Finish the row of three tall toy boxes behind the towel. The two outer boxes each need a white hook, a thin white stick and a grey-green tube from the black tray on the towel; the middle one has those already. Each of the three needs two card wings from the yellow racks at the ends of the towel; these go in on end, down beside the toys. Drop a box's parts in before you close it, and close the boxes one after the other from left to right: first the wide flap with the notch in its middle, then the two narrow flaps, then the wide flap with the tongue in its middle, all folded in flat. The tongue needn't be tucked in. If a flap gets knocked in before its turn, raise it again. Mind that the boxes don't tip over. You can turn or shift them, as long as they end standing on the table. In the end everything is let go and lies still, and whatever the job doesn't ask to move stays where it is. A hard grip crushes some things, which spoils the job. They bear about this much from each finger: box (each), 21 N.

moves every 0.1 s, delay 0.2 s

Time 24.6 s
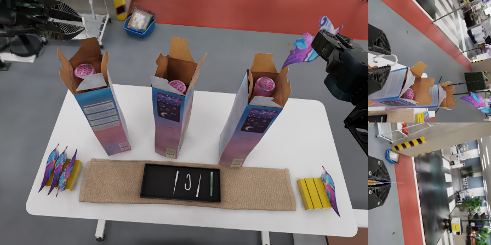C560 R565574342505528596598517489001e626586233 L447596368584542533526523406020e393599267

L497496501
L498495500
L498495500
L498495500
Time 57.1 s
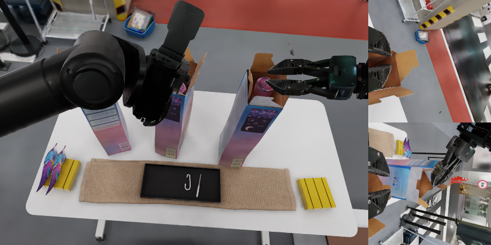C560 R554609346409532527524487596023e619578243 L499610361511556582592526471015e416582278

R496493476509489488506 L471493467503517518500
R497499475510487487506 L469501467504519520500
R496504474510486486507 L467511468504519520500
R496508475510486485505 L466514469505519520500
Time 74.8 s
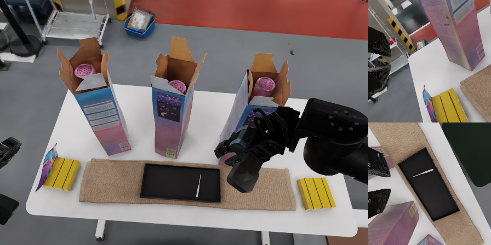C560 R535672317478596515416474547020e613585256 L391667323507567574435560452015e370612192

R489546494505491489500 L492537486495520518500
R489545494505491489500 L493538486495520517500
R488544494504492490500 L494538486495520517500e496489512
R489541494504493491500 L495538485494521517500e496489513
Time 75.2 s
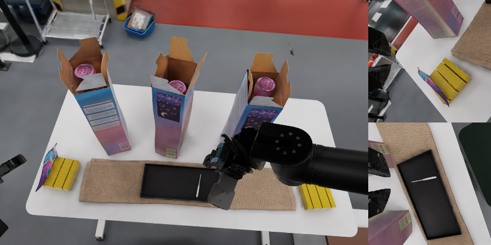C560 R530690317491597522408484534020e604586266 L388681318509572569411537473015e369610194

R491537495504493491500 L496539484493521517500
R492533495503494492500 L496536486494520516500
R493530496503494493500 L497534487495519515500
R495526497503495493500 L498528488496514511500
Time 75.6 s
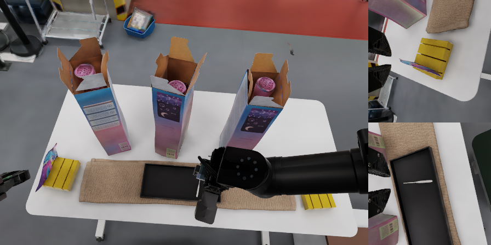C560 R526704316500596527403493525020e593591275 L386694314510578562401512501015e368607198

R496523497502496494500 L499521490496510508500
R497513499501498497500 L499512494497505504500
R500505500 L500506497
L500503498
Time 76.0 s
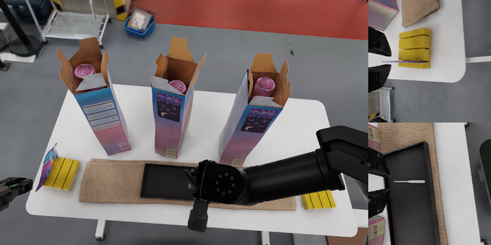C560 R524713314505595530402500519020e585594280 L385702311509581557401500516015e368607201

L500502498
L500502498
L500502498
L500502499
hold
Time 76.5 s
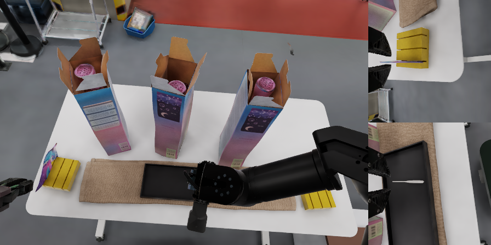C560 R524713315506595530402500519020e584596280 L385703310509582557401500516015e368607203

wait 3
R500510498 L500507504
R501519495 L501514508
R501532491500501500500 L501524512
R501538491 L500531512500501500500
R501533491 L499534506
R501524495 L499534500
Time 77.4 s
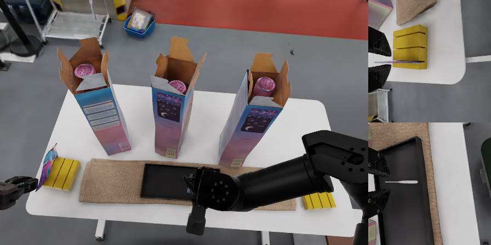C560 R524723313506595531402499520020e582601282 L386711315510582557401500517015e368608209

R500513499 L500529498
R500507499 L500524497
R499502500500501500479 L499513499500500500484
R499501500500501500479 L499504499500500500484
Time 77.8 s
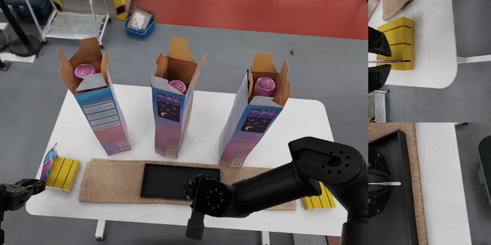C560 R525729312506595531402500520020e580606282 L386722315510582557401500517015e368610216

R499501499499500500486 L500499501500500500490
R498502498
R498501498
R498501498
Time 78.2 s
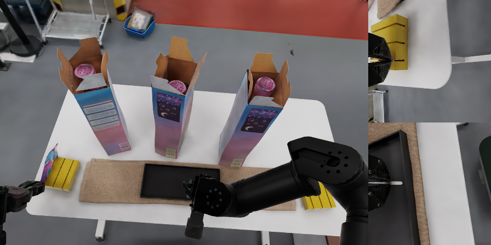C560 R525729313507595531402501521004e580606282 L385723315510582556401500517001e368611217

R498501498
R498501498
R498501498
R498501498
R498501498
R498501498
R498501498
R499501498
R499501497
R499497498 L500492500
R499492498 L500485500
R499484499 L501476502
R499479501 L501473501
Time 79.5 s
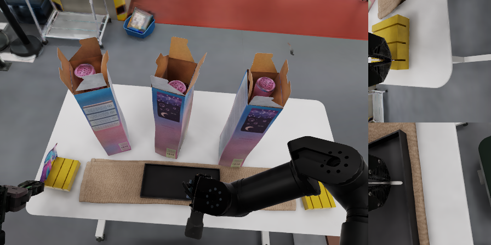C560 R525728312507595530402501521005e580605282 L385721315510582556401500517001e368610215

R498472502 L501459502
R498468501 L502447502
R498459504500502504496 L504437508506496495499
R499453507498504506496 L506435510510491491499
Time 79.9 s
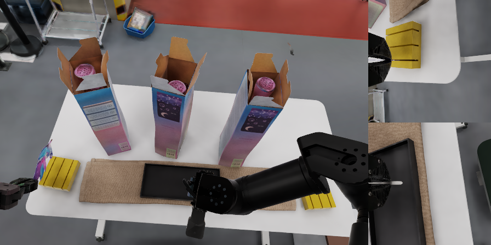C560 R525719312508595529402501521005e584599280 L385706314509583555401500516001e368608207

R501449511498506508496 L506446508513487487499
R499448513498506509496 L509455509515485484499e506493469
R500449513497506509496 L508465506514483482499e507494472
R500448515497507510496 L508472503513484483499
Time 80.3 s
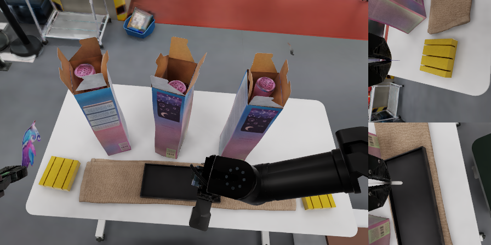C560 R526701313500597525404493528005e593590275 L388683319513570570402518500001e369607195

R502448516498508510496 L509473504513484483499
R502448515498508510496 L511471505514483482499
R501449515497507510496 L511470506514484481499
R501449515497507510496 L512470505513484480499
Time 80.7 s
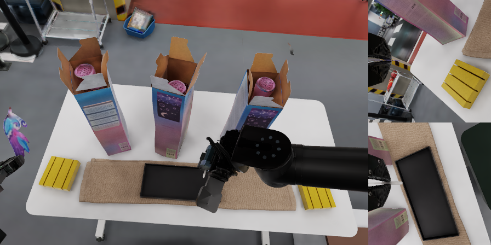C560 R527682317490598519409483538005e602584267 L390670321509552585412544483001e372608186

R502448516497508510496 L512468506512484480499e503505495
R502448515497508509496 L514467507512485479499e500505501
R502448515498507509496 L515469507511486479499
R502449514498507510496 L516467507510486478499
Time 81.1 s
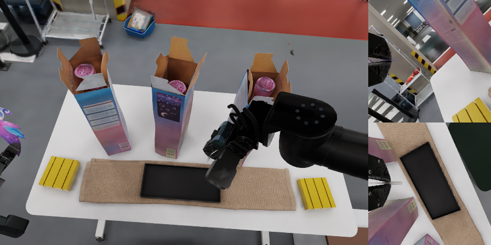C560 R528663322479597515417475549005e608581261 L394657324500534594434571475001e373611183

R503449514497508510496 L517464508509487477499
R503449514497508510496 L518461509509488476499
R502449514497507510496 L518459510509489475499
R503449513497507510496 L519458510508491474499
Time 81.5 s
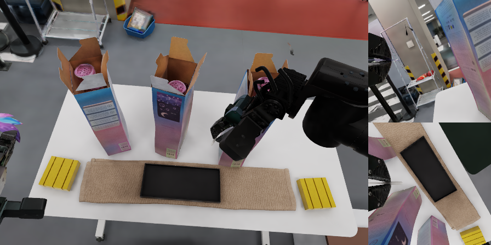C560 R529644326468594512426467559005e610578257 L398643327489524596467591474001e371615190

R503449513497508509496e499488495 L519457510507491475499e490496546
R503449513497508509496e498488495 L518453511508491475499e491488556
R504450513497508510496 L520451511508492475499
R505450513496509511496 L517446512508490475499
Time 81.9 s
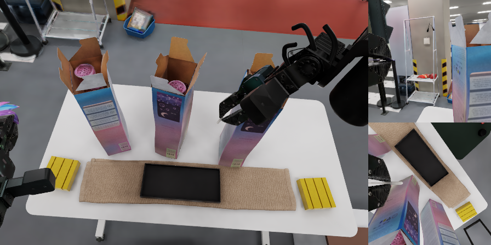C560 R530625330457590510438462569005e610575255 L403630331483523596507597478001e369615205

R506451513496509512496 L517440512507489472499e504403543
R507453514496510512496 L516432512507485467499e509389535
R509458513495511513496 L513422510506481459499e514386529
R511461512494511514496 L511409507507476452499e518392524
